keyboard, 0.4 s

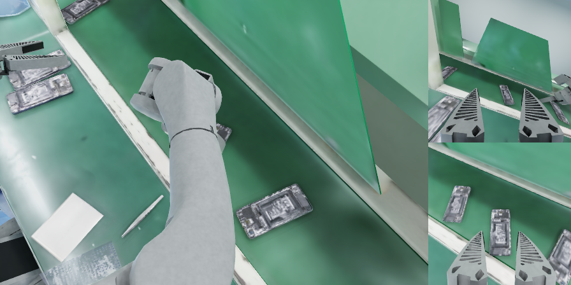R -28 778 492, 15 94 32, 90 0 -43, 94. L -362 633 630, 74 39 54, 66 -33 -67, 119. Camera 834, 0 85 53, 100 0 0

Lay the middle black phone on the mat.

R> d2 f13 w4 L> x1
